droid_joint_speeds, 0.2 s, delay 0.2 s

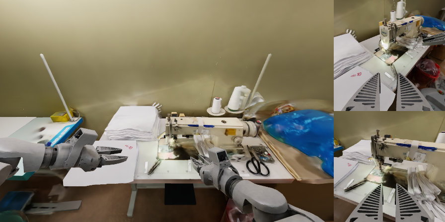R joints -84 -10 -9 -154 -1 -60 7, 460 -108 147, 82 27 -51, 31 -95 0, 33. L joints 76 41 -31 -138 -20 55 -57, 444 225 193, 53 -58 -62, -74 -68 0, 45. Base. Camera 52 24 663, 85 1 -53, 0 -100 -1

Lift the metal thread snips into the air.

[0.00, 0.00, 0.00, 0.00, 0.00, 0.00, 0.00, 0.73, 0.00, 0.00, 0.00, 0.00, 0.00, 0.00, 0.00, 0.63, 0.050, -0.007, 0.01]
